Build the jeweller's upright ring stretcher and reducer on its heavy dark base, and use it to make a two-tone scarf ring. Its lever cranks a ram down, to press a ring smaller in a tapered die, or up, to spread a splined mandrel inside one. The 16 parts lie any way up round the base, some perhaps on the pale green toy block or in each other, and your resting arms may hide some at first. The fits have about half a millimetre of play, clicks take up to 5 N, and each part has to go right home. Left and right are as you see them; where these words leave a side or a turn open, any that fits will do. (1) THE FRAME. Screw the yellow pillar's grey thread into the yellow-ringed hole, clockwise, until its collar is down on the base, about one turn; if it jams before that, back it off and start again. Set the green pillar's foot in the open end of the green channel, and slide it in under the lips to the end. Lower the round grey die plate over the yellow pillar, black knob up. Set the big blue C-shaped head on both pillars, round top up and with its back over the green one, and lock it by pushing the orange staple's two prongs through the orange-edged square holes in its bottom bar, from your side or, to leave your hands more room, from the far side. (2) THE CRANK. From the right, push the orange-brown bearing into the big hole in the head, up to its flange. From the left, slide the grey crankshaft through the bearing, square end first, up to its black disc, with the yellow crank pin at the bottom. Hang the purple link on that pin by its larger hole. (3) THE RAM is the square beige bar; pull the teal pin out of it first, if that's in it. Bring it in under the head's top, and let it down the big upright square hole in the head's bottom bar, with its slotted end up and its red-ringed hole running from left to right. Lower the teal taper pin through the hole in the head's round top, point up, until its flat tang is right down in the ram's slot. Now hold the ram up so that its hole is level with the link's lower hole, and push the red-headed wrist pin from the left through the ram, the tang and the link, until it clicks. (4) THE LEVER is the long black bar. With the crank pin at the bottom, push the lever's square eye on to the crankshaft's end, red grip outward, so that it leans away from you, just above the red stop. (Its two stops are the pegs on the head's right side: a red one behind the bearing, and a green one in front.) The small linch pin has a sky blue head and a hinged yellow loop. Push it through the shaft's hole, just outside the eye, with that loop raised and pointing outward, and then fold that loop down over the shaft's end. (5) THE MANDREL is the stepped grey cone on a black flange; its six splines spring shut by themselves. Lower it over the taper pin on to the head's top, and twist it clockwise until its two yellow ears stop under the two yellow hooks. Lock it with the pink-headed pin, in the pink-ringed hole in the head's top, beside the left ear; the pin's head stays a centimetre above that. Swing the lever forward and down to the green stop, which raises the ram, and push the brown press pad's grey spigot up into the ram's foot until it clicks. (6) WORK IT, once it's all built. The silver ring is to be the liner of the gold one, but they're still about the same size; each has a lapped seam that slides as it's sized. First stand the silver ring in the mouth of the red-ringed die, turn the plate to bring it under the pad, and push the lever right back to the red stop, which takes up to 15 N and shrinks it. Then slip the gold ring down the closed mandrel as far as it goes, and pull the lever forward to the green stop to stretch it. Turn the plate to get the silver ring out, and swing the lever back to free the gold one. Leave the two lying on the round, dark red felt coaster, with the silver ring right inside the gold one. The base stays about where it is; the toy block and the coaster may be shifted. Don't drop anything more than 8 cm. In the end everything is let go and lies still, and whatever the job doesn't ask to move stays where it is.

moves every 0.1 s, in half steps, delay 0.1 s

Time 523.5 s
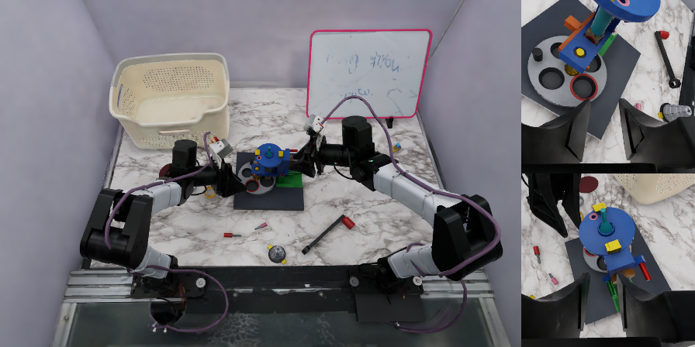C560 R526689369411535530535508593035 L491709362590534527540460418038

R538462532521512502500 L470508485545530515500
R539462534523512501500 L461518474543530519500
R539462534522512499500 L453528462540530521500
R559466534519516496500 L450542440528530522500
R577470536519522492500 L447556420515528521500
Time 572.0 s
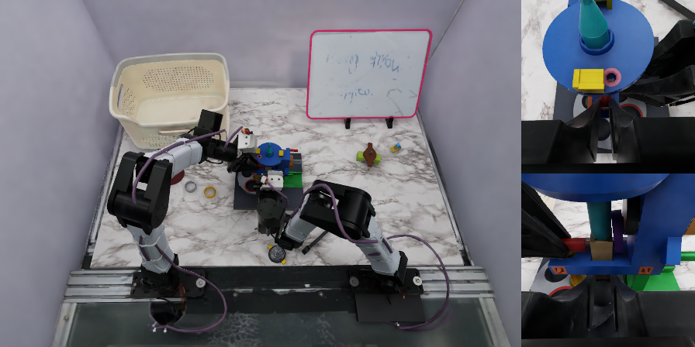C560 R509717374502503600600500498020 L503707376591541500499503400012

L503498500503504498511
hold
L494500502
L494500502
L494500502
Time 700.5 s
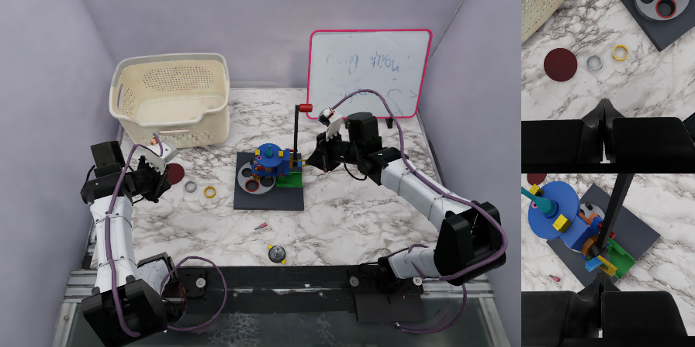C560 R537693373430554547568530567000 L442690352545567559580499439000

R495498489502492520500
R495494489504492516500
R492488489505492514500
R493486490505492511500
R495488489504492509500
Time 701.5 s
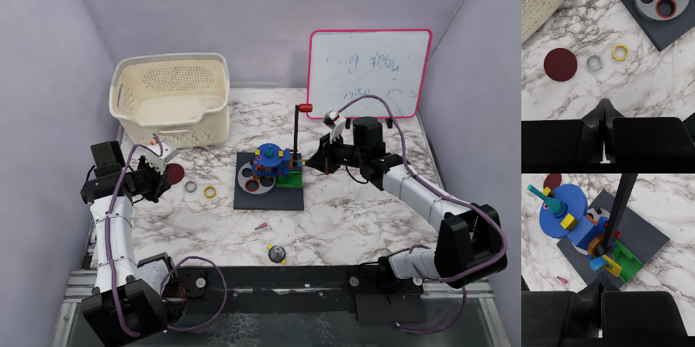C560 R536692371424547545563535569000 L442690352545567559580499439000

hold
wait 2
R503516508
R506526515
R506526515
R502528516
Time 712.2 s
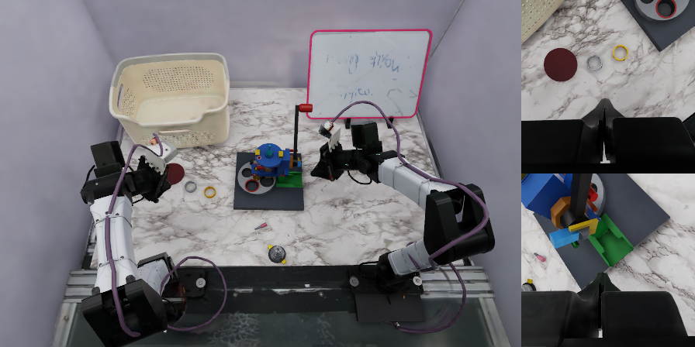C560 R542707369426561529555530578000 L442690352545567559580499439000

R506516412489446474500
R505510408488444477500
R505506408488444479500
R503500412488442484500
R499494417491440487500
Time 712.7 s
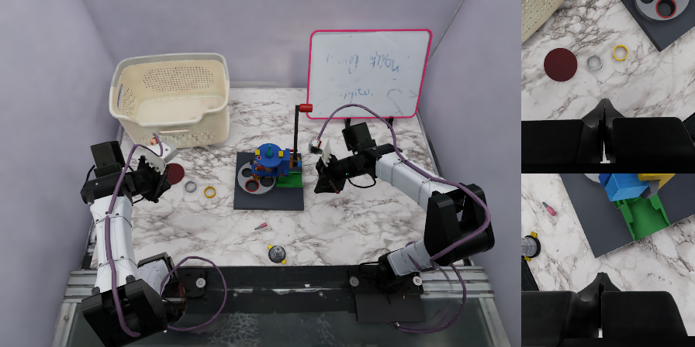C560 R544710354431572504534528590000 L442690352545567559580499439000

R495490427493440490500
R489490434495438494500
R484490443498440497500
R479490451500440500500
R475490459503440505500
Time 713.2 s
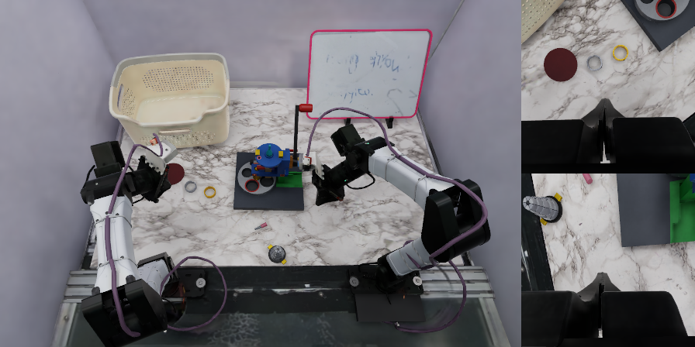C560 R543709344437576482503525597000 L442690352545567559580499439000

R473488463505440506500
R470488465506442508500
R467488465504442509500
R467488465505442511500
R467488465504442512500
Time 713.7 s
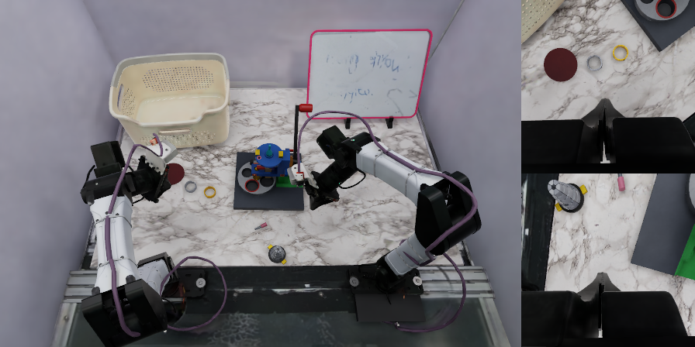C560 R538707340443575467469517593000 L442690352545567559580499439000

R468486462504444512500
R466486460502444513500
R465486458502444513500
R467488457499444513500
R466488456499444513500
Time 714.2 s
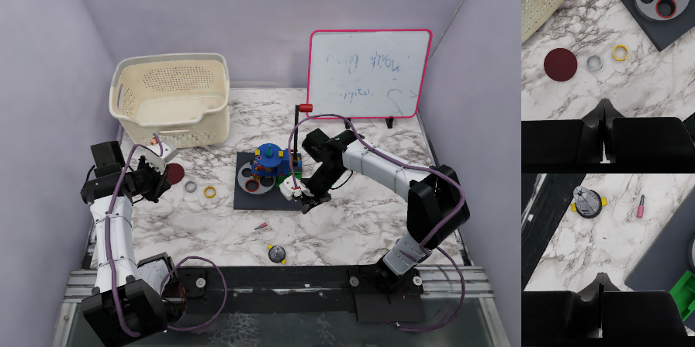C560 R532706336450574455439506579000 L442690352545567559580499439000

R467488455498444514500
R462506441498450514500
R461520435495458511500
R468524439493470507500
R474534447492484503500
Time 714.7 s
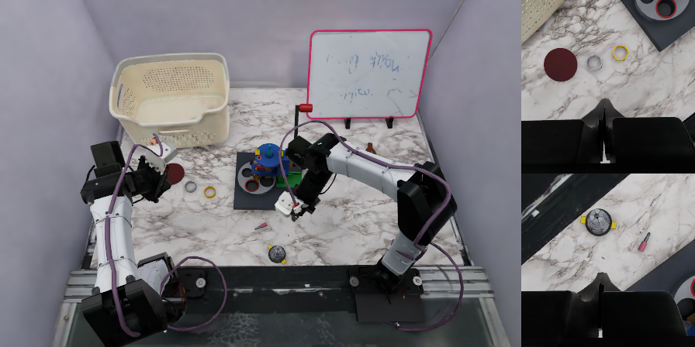C560 R524707328459573445418497557000 L442690352545567559580499439000

R481538457490494500500
R482538461490498497500
R485526469490500497500
R487522472489502495500
R492520471488502494500
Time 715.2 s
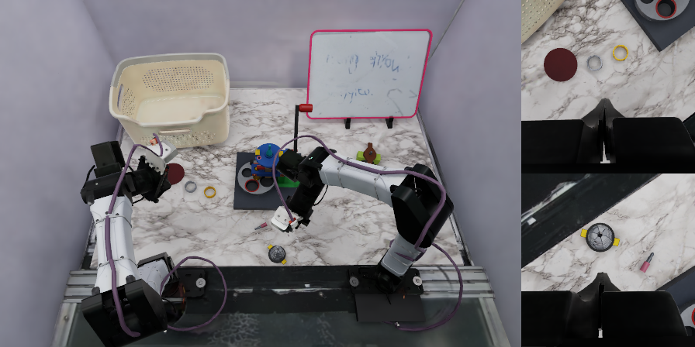C560 R521712324459572444416494554000 L442690352545567559580499439000

R493522470488502494500
R494522467487502492500
R495522469487502492500
R495522469487502492500
R498522470487502492500
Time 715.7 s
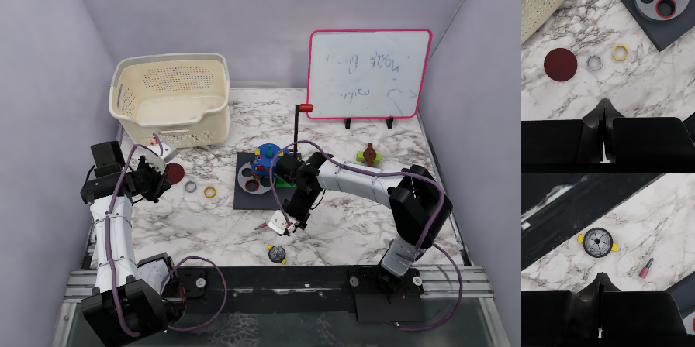C560 R519714322459572444416493554000 L442690352545567559580499439000

R500518473489502491500
R503514476489502491500
R504512478489502491500
R505510479489502491500
R506510478489502491500
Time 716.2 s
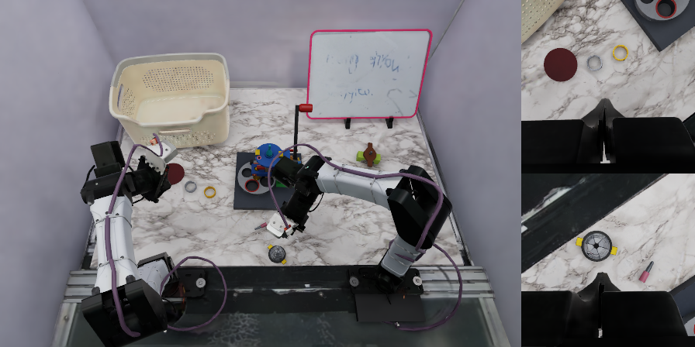C560 R518715321459572444416494554000 L442690352545567559580499439000

R505510479489500491500
R506506484491500494500
R505504489492500496500
R505498494
R505498497
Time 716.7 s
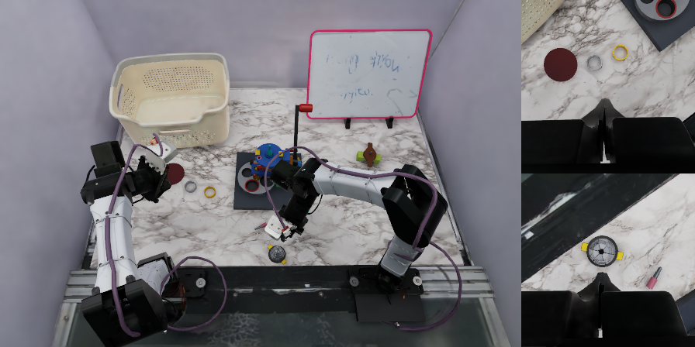C560 R519717319461570441416499554000 L442690352545567559580499439000

hold
hold
hold
hold
R498500504
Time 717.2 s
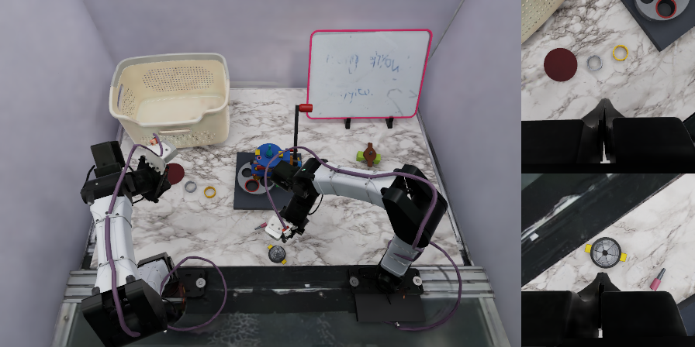C560 R519717318461570440416501555000 L442690352545567559580499439000

R498500504
R498500504
R498498504
hold
R497498502504500502540
R498498501503500500540
R497498502503500500540
R498498504503500500512
R498498504503500500508
R498498504
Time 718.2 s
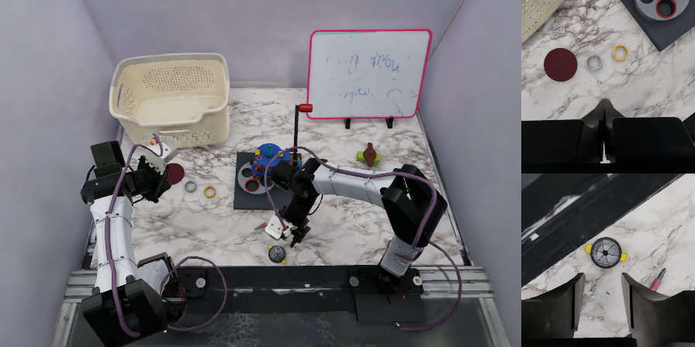C560 R519717318461570440416501555048 L442690352545567559580499439000

R498498504
R498498504
R498498504
R491510494
R486520488
R487522485
R490528480
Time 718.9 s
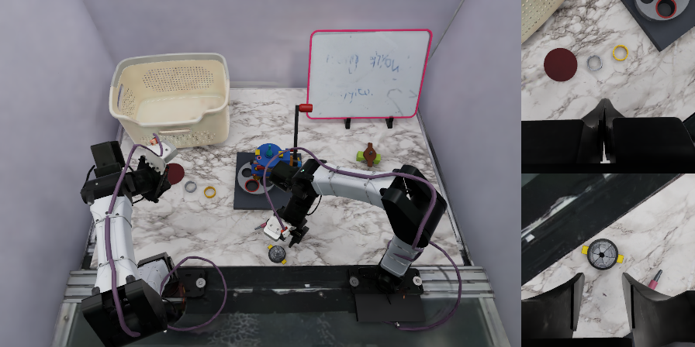C560 R517717318460570441416498554048 L442690352545567559580499439000

R496530481
R494530482
R496530481
R498526484
R501528484
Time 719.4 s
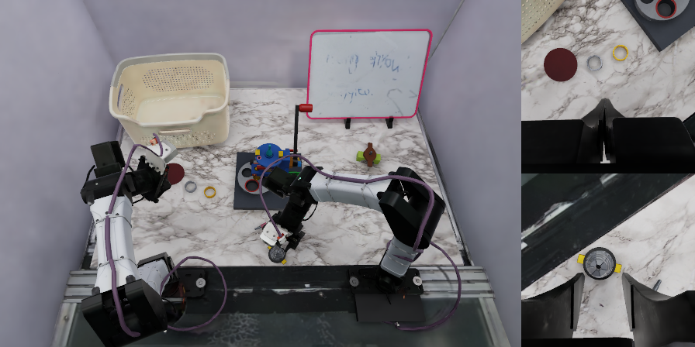C560 R515720315460570441416497554048 L442690352545567559580499439000

R503530483498502494500
R502532482498500494500
R503528483498500494500
R505522489498500494500
R509520491498502494500
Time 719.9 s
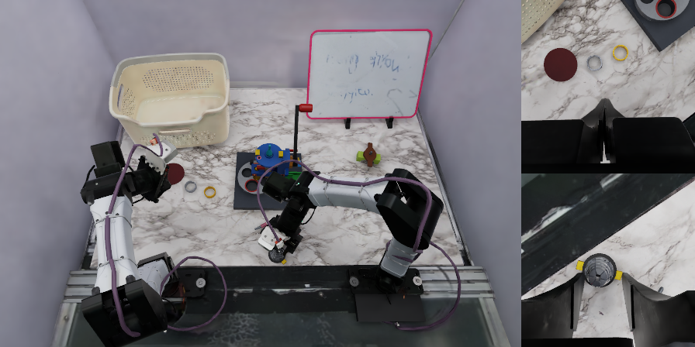C560 R514721314460570442416496554048 L442690352545567559580499439000

R510520493497502492500
R511520492497502492500
R511518492497500492500
R511516492498500494500
R508510494
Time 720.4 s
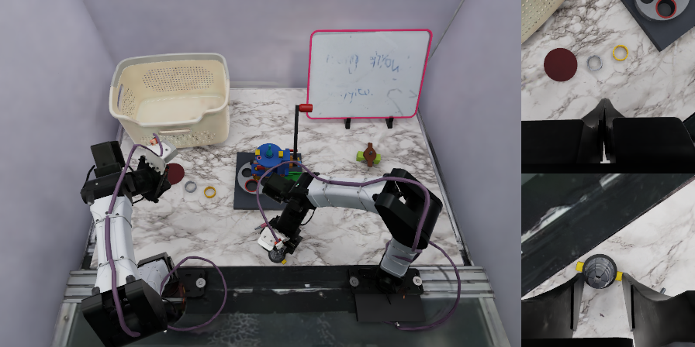C560 R514723313460570441416498554048 L442690352545567559580499439000

R503506498
hold
hold
hold
R501500502500500500460
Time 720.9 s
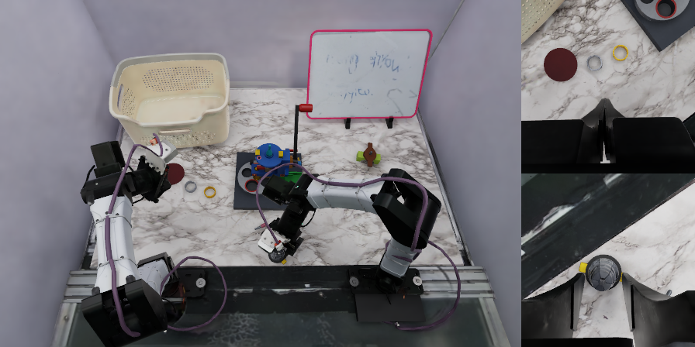C560 R515724313461571441416499554048 L442690352545567559580499439000

R500500500500500500460
R500498500500500500462
R500500500500500500470
R500500500500500500470
R500498500500500500470
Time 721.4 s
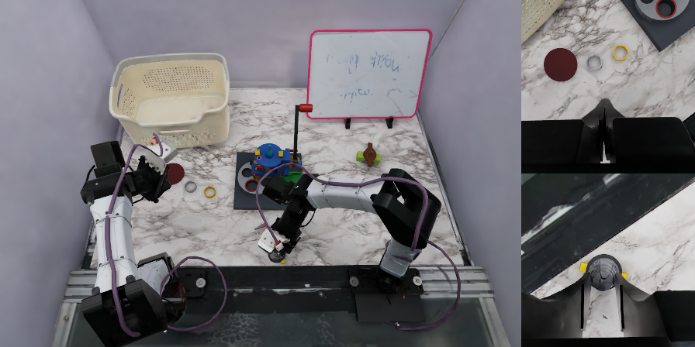C560 R515724313461571441416499554031 L442690352545567559580499439000

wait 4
R503478500
R503454500
R503456500
R498458504
R492464506502500506490
R489468508503500508490
R485468510504500509490
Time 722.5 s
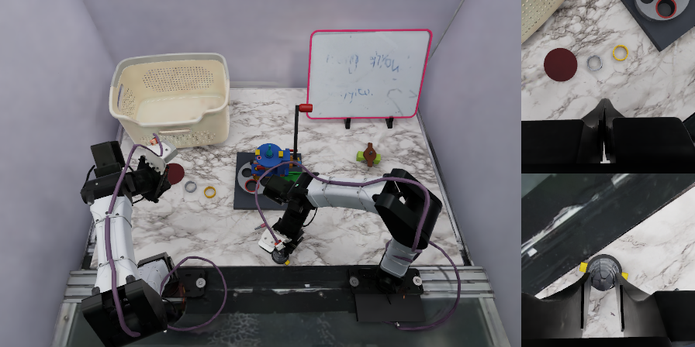C560 R517722312465571439416505554031 L442690352545567559580499439000

R484468512505500511490
R485472510504500509490
R490480507503500508490
R497492502
hold
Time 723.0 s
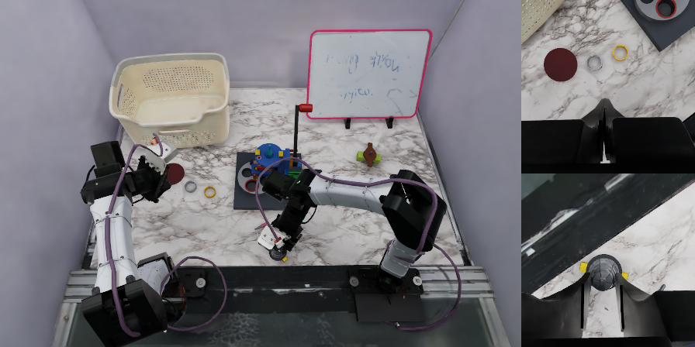C560 R515718313462571441416500554031 L442690352545567559580499439000

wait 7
R484486516502506503490
R470470534509510506490
R447440560517518510490
R429416586525526514490
R428398599528532515490
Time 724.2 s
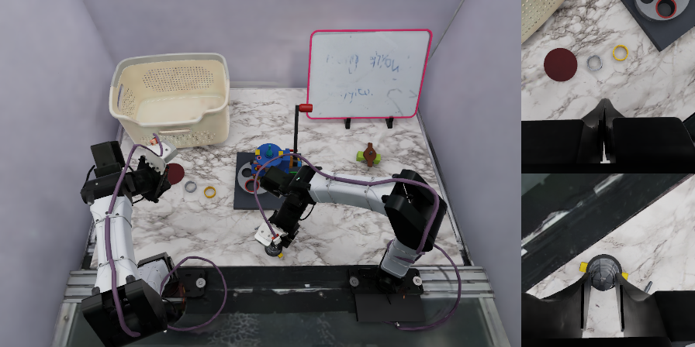C560 R509712318456572446418492557031 L442690352545567559580499439000

R436394600529536513490
R448390596528538512490
R456384593527540513490
R462376591525542514490
R466370591524544517490
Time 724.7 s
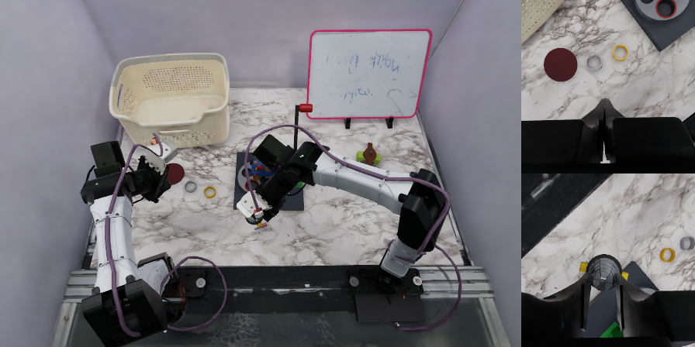C560 R497692334439572467431474568031 L442690352545567559580499439000

R475364589523548518490
R483362589521550519490
R494370588514556517490
R501380588508560514490
R512404582498562511490
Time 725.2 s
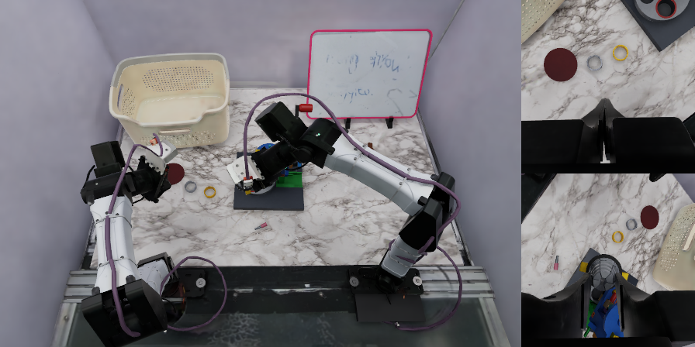C560 R493669347426567490453461579031 L442690352545567559580499439000

R516424577493564507490
R521452574486564505490
R521468571484562502490
R519482570480562500490
R517490572478562501490
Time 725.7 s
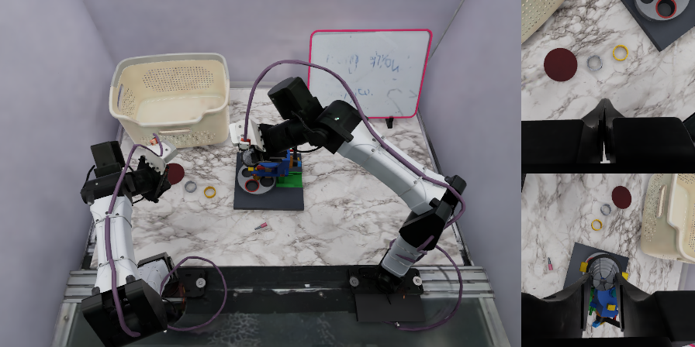C560 R498658356424565508481467592031 L442690352545567559580499439000

R516496570478562501490
R519500568478562501490
R519498568478562501490
R519496568480562502490
R519498568481564504490
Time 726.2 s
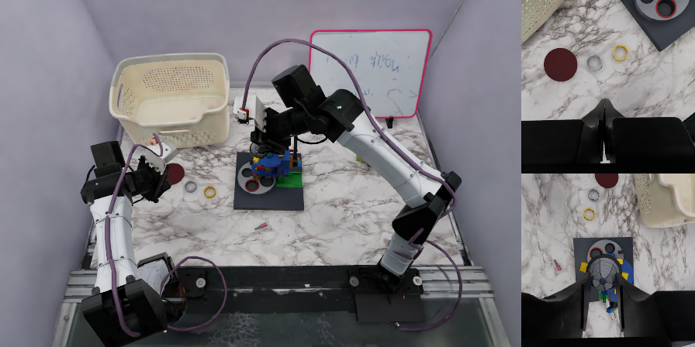C560 R502658364430568520510482598031 L442690352545567559580499439000

R521500566481564504490
R521500566482564506490
R521500566483564507490
R517514562487556507490
R511524553492546506490
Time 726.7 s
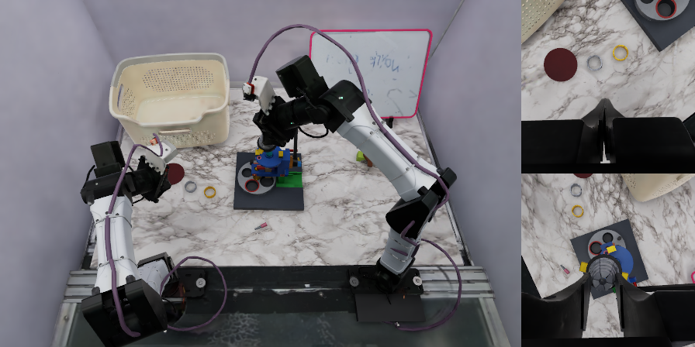C560 R507659370437572530540497592031 L442690352545567559580499439000

R505532548496536505490
R501536543501530504490
R499520543506524505490
R496502540510520507490
R495492538514516509490
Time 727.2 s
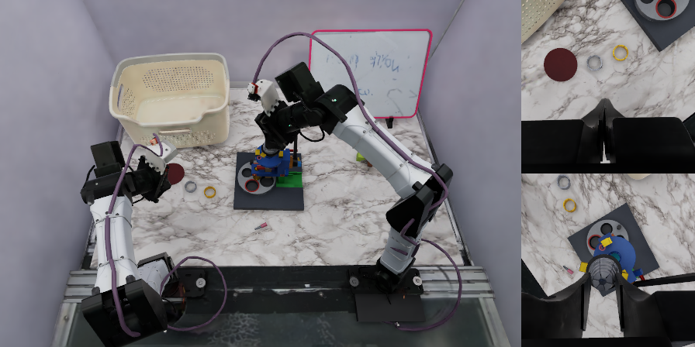C560 R508668372442575531550503587031 L442690352545567559580499439000

R497490537516514508490
R497494534515514507490
R497492534516514508490
R496488532516512508490
R498486531516512508490
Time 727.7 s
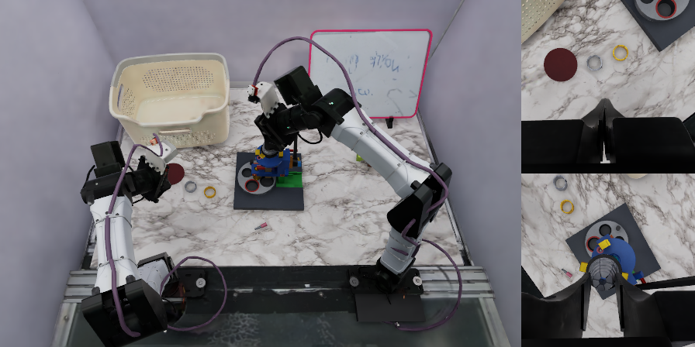C560 R508670373442575532551503586031 L442690352545567559580499439000

R499486530513512505490
R499486530513512505490
R500484527513512505490
R500486527512512506490
R500484527512510506490
